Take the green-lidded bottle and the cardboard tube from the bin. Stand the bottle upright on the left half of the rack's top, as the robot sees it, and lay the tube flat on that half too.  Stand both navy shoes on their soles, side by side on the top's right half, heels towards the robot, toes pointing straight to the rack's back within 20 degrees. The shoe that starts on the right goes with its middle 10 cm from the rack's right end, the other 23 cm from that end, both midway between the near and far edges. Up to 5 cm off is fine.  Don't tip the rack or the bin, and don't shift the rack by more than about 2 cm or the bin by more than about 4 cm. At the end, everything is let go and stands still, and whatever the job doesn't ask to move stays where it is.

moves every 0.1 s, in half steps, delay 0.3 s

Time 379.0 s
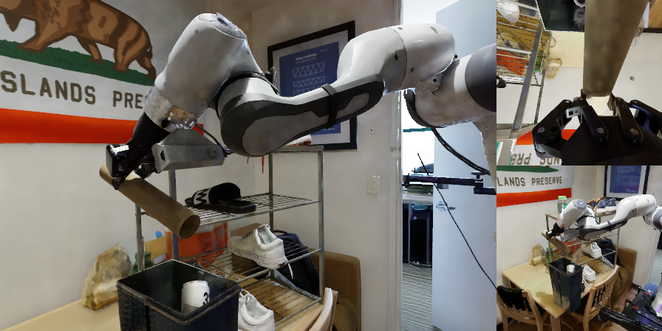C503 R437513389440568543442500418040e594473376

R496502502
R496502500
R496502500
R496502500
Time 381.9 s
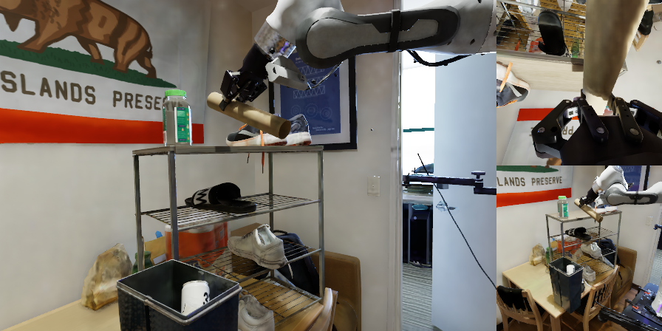C503 R486469439443565550435501424040e629464369

R415482672500506502490
R411484672500506502490
R407498654
R404512637
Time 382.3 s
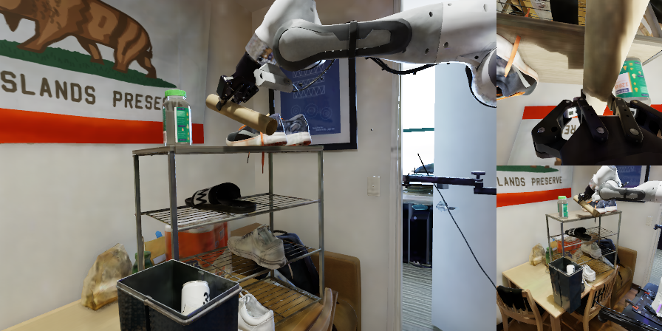C503 R481466460444565551433500426040e619465377

R415532606500502500490
R425544585498502498490
R444564561494502495490
R455576546493502493490
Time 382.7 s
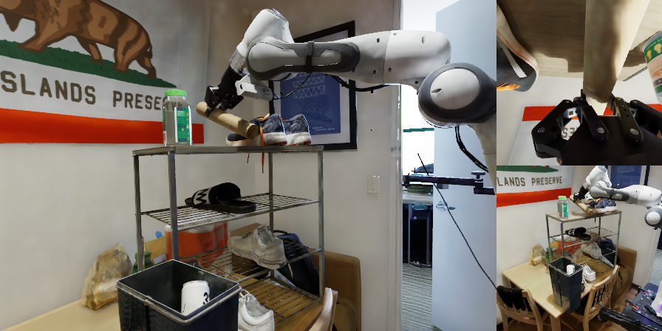C503 R470467482445565552431500427040e600473392

R469574533493502491490
R477570526493502491490
R484552519495502493490
R488538515496502496490
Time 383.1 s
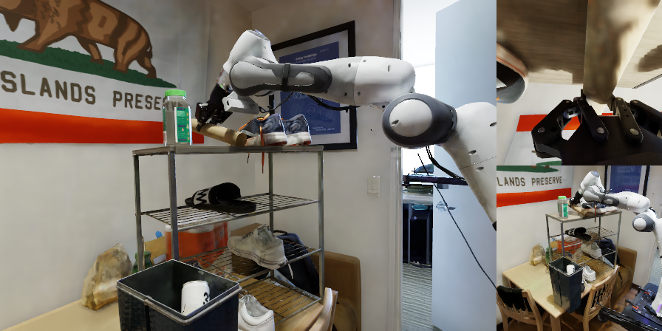C503 R460480493448570549431500427040e586485402

R495520512
R497508508
R499502506
R501500506
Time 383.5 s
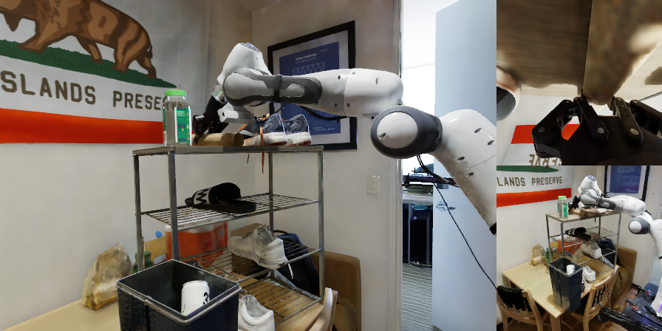C503 R457488495450573547431500427040e582490404

R501500506
R501500506
R502500504
hold
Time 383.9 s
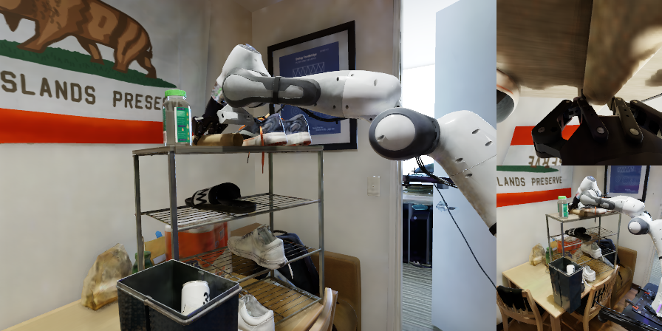C503 R457489495451573547431500427039e582491405

hold
hold
hold
hold
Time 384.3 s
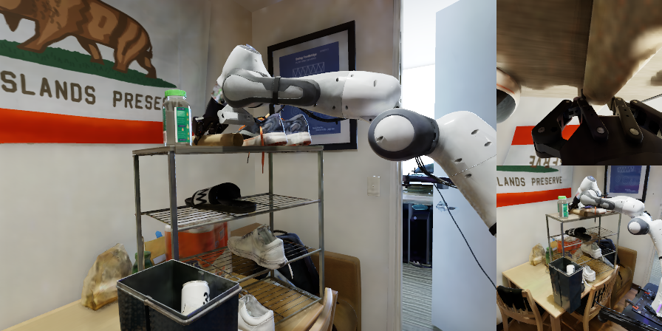C503 R457489496451573547431500428039e582491405

hold
hold
hold
hold
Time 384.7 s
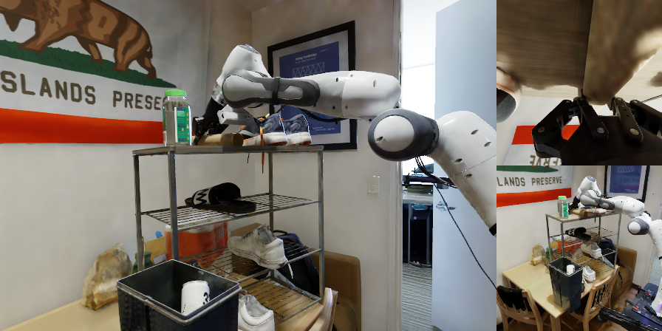C503 R457489496451573547431500428039e582491405

hold
hold
R502498500498500500527
R502498500498500500527
R500498502500500500527
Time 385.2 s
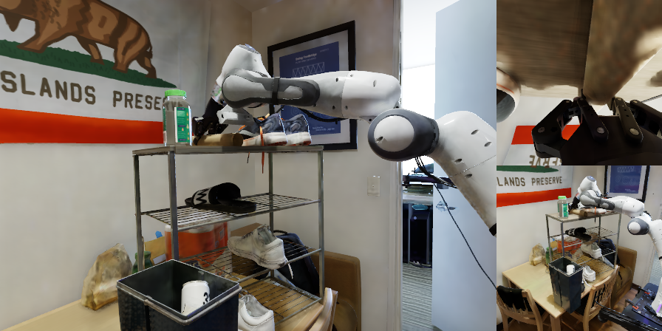C503 R457489496451573547431501428039e581491405

R500498502500500500520
R507488495500500500511
R515474489
R529452475
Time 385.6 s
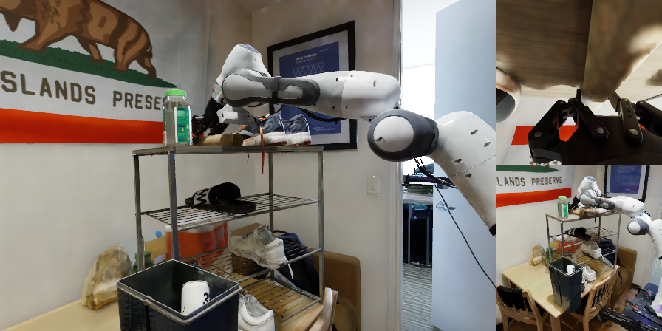C503 R457489495451573547431500428059e581491405

R542432462
R568416444
R589408430498502498500
R620420419496504496500
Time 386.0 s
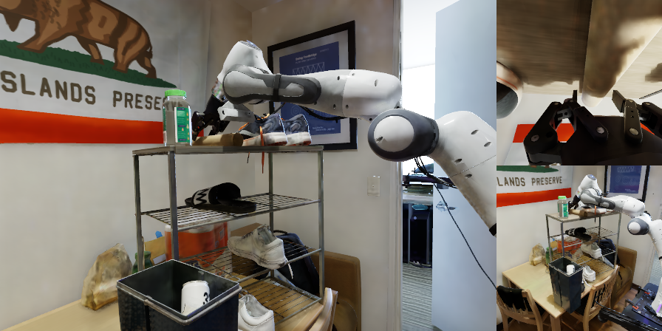C503 R458485495451573547431500428066e582490404

R647436412495506493500
R666454408493508491500
R678468403493510491500
R681476401493510493500
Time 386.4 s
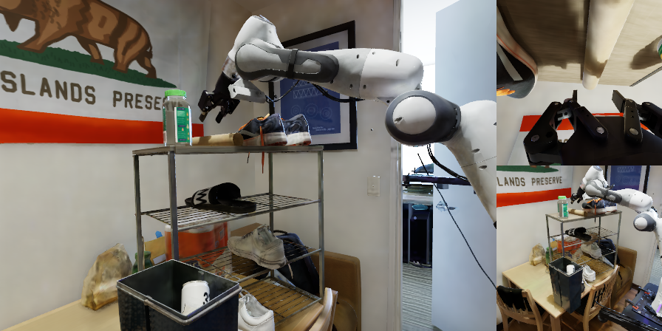C503 R468470488450572548431500428066e590482399

R681482401493510493500
R670488406493510493500
R657490413494510495500
R632496425496510496500
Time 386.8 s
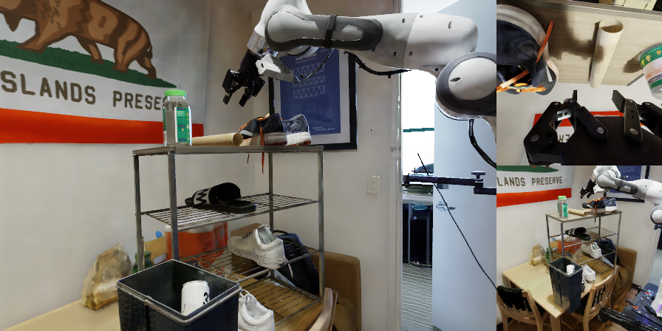C503 R490459477453574549428500431066e609469387

R613500437496508496500
R585508452498506496500
R566510466500506498500
R540516480
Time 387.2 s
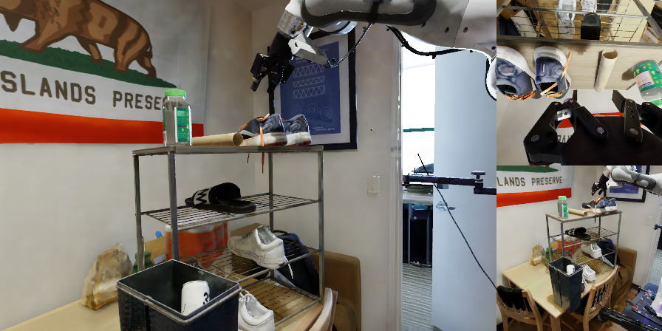C503 R511453466456576548426499433066e625464376

R525518488
R517520494
R513518495
R511514495
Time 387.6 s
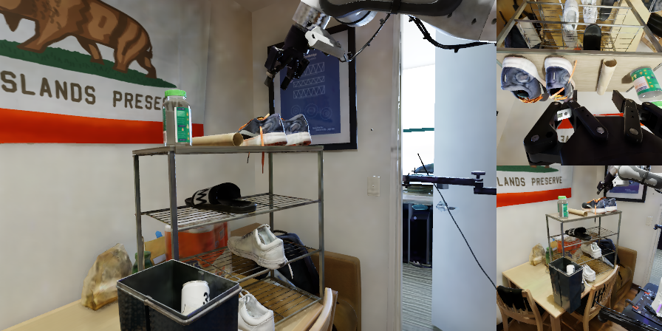C503 R519451461457577548425499434066e632464371

R511512495
R510506497
R506502497
hold
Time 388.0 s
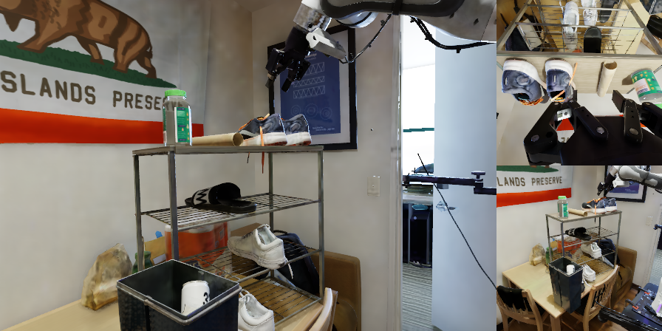C503 R520453461458577547425499434066e633464370

hold
R496500504
R495500506
R497498506
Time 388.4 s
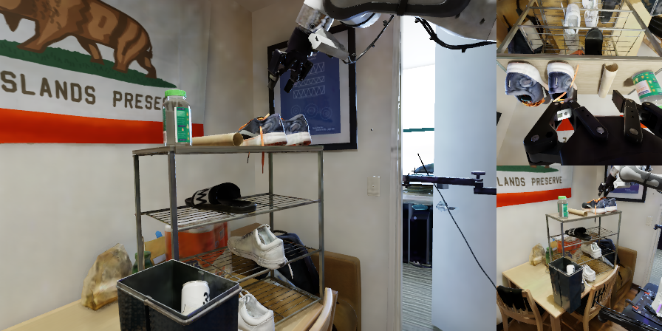C503 R521454460459577548424500435066e635464369

R498498504
R498498502
R496498502
R496498502
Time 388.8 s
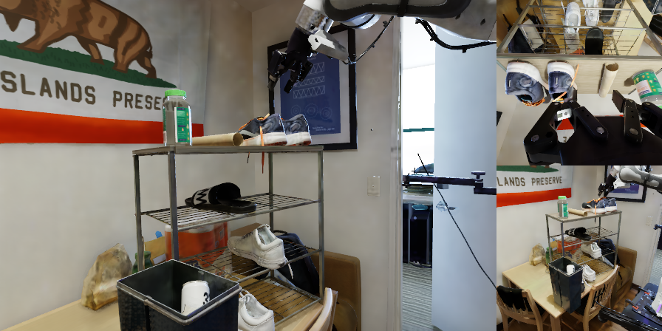C503 R521454460458577549424500435066e635464369

hold
hold
hold
hold
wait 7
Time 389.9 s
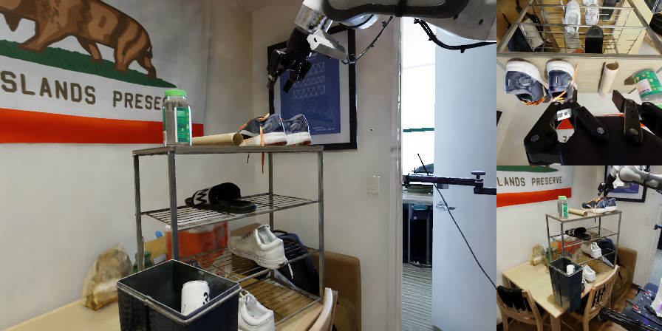C503 R521453461458576549424500435066e634464369

done
